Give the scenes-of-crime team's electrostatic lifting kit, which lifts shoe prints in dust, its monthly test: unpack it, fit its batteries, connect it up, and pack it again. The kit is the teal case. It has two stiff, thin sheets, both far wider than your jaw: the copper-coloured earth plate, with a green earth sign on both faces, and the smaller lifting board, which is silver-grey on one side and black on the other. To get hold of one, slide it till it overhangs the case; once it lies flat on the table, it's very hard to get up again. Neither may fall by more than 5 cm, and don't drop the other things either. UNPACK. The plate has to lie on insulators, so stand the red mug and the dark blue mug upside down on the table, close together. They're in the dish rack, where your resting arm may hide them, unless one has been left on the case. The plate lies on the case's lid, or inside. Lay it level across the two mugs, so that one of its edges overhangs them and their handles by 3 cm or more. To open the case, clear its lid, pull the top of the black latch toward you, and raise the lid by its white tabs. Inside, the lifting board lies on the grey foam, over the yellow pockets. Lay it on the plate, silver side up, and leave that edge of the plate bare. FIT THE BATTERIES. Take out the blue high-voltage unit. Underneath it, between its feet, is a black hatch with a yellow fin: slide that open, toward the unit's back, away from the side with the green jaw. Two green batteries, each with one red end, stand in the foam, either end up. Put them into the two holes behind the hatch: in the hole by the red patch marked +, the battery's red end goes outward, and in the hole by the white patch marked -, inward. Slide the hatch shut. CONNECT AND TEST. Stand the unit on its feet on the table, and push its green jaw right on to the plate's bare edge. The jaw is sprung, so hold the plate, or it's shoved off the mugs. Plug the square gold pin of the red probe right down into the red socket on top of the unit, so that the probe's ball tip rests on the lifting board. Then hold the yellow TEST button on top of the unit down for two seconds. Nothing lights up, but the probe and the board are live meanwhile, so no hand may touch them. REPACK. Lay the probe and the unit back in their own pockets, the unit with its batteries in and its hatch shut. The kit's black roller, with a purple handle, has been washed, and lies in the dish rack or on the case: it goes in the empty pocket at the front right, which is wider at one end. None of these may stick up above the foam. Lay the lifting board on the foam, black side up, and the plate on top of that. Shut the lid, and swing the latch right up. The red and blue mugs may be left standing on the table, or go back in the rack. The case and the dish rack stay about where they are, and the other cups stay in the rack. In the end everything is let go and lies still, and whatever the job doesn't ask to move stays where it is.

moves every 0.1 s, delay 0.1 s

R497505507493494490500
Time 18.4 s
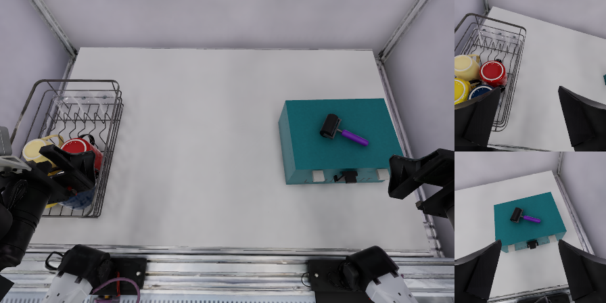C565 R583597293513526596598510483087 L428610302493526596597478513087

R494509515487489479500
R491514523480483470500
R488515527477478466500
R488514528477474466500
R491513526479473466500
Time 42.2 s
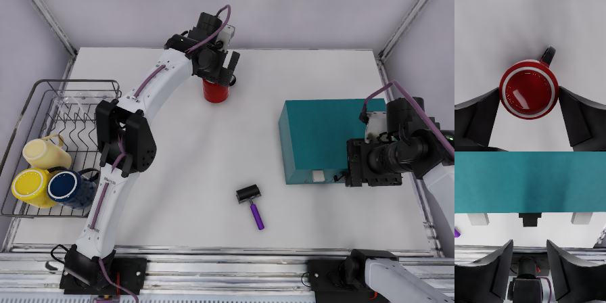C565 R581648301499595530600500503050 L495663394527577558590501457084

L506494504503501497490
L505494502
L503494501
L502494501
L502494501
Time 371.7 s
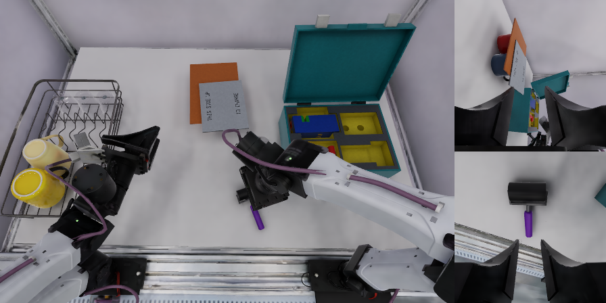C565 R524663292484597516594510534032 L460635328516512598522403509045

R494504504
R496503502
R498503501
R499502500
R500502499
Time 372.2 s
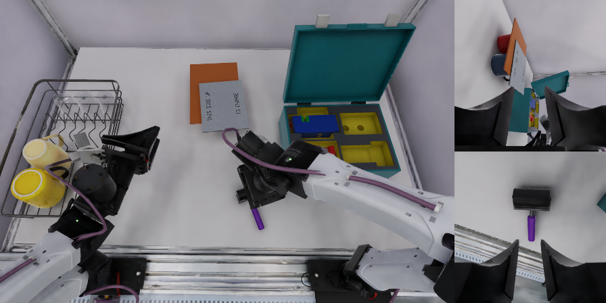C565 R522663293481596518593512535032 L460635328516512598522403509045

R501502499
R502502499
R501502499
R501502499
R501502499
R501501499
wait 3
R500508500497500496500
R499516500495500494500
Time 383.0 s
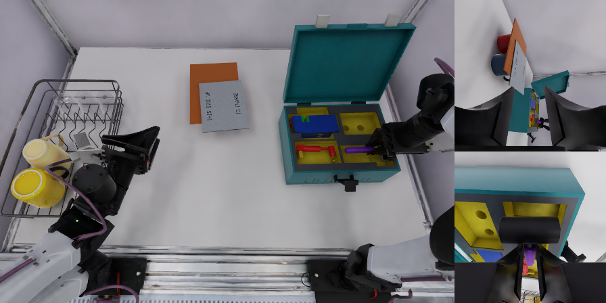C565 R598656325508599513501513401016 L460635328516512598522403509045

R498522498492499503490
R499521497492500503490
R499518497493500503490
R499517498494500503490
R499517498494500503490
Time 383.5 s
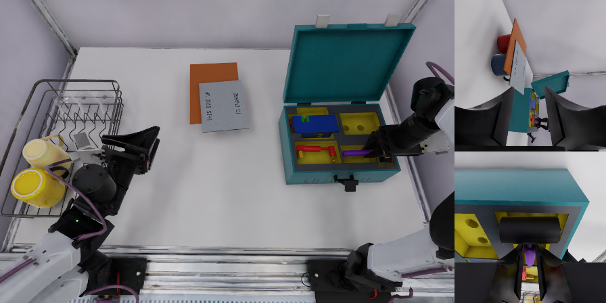C565 R598661324505600507501506400016 L460635328516512598522403509045

R499517498494500503490
R499515498495500502490
R499512499496500502490
R499509499497500502490
R499508499497500502490
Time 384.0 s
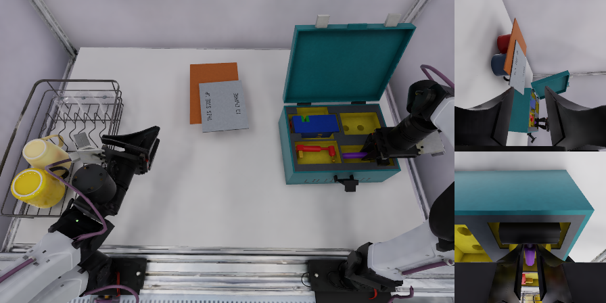C565 R598663324504600503501503400016 L460635328516512598522403509045

R499508499497500502490
R499508499497500502490
R499508498497500501490
R499506498
R499506498
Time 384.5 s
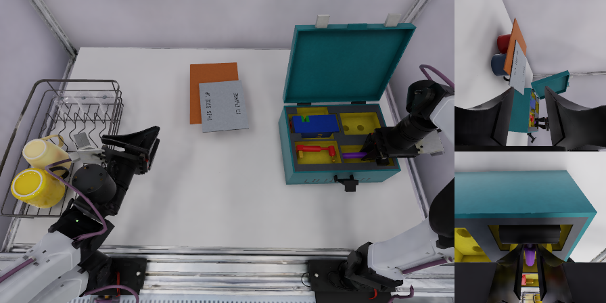C565 R598664324503600502501502400016 L460635328516512598522403509045

R499506498
R499505498
R499505498
R499506498
R499505498
R499505498
R499505498
R499505498
R500505498499500501514
R499505498499500501509
R499505498499500501508
R499506495
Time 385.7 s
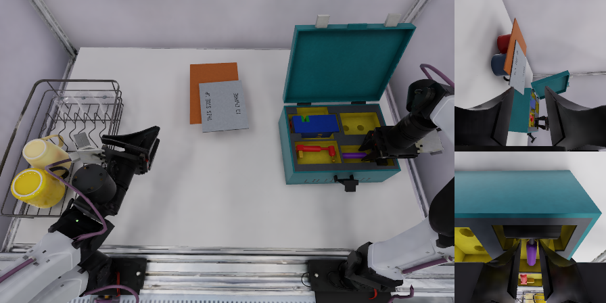C565 R598664325503600503502503400025 L460635328516512598522403509045

R499505495
R499505495
R499505495
R499505495
R499506495
R499505495
R499505495
R499505495
R499506495
R499505495
R499505495
R499506495
R499505495
R499506495
R499505495
R499492495502500498500 L508476518508490492500
R499479495508500496500 L515453535517479483500
R501466495512494494500 L536453541520473475500
R504454495517488492500 L548455538522470467500
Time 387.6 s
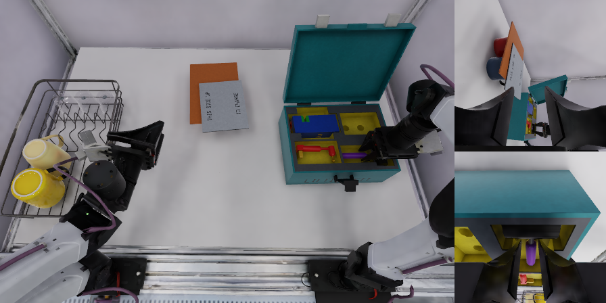C565 R597663324503600504502503400025 L465634333510510599519402508045

R510451498519476490500 L543468520520473468500
R514457497517467489500 L533477507516477470500
R518462496514460487500 L523489497511484476500
R520463499513456485500 L523504493506489482500
R523457502515455482530 L525515490503494489500
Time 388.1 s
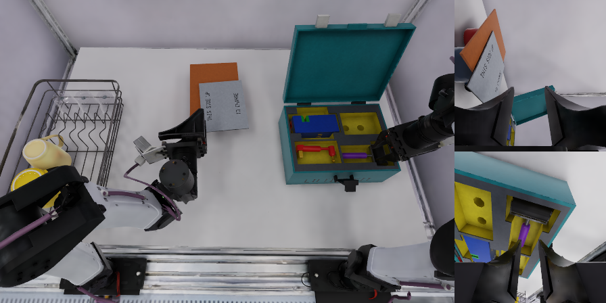C565 R601652321508598520531516406025 L487635339491498600498400497045

R526450504518455479530 L527520489501497493500
R530444503519456475521 L526521489499500497500
R532440502519458472500 L525521489499501498500
R533436502519463471500 L525522489498502500500
R533434501519468470500 L525524488498503502500
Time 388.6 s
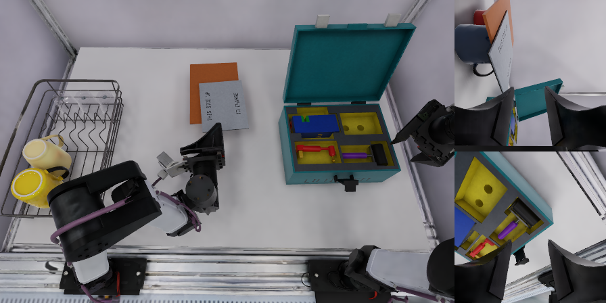C565 R611640319514592537574515435055 L497645335491499600495400498045

R530436499518477473500 L518516491498502501500
R526438497518484476500 L510507495
R517451500515489482500 L504507504500498499500
R510463503512493487500 L502514510499497501500
R504473507510495491500 L501522514498496503500
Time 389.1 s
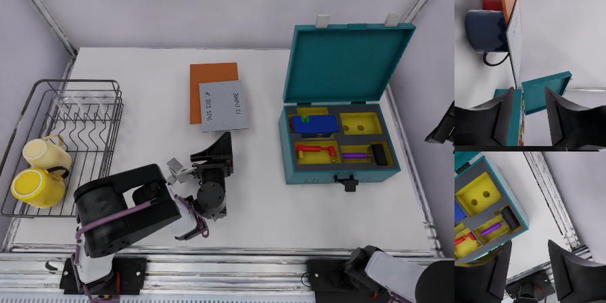C565 R620625315524583551588503453055 L502651333493500600497400500045

R503477508509496494500 L499525516498495504500
R502477508509497494500 L498516513498496502500
R502477508510498495500 L499508508
R502478507509499495500 L500501502
R501483505507499496500
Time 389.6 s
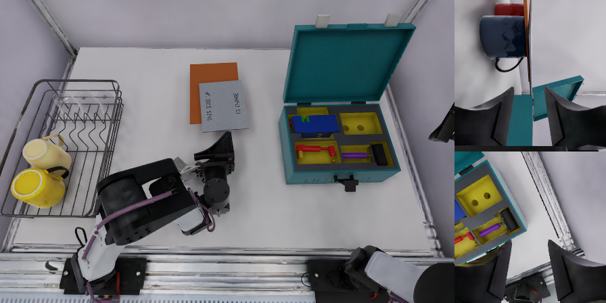C565 R621623316526580554590501457055 L502658337490502599500400502045

R501490503504500498500 L500501512
R501498502 L499501524
R501503501 L498501532
R500504500 L498504533
R500504500 L503508519498503503500
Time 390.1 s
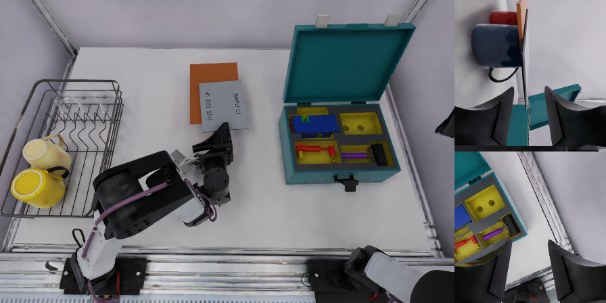C565 R621618317528575559590500457055 L500656345485501599497400501045

R500504500 L507510508498505503500
R500504500 L508509500498505503500
R500503500 L507508499499504503500
R500503499 L507507499499504502500
L506506499499503502500
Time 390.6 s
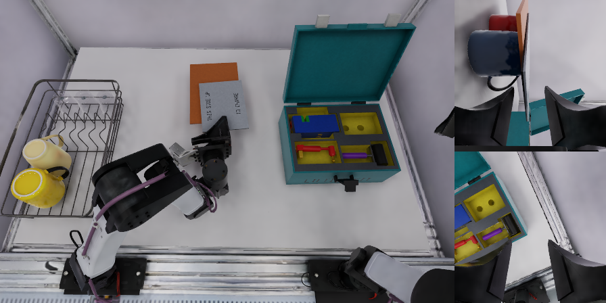C565 R621619318527576559590500457055 L500657348486502599498400501045

L505504499499503502500
L504501499
L502501500
hold
hold
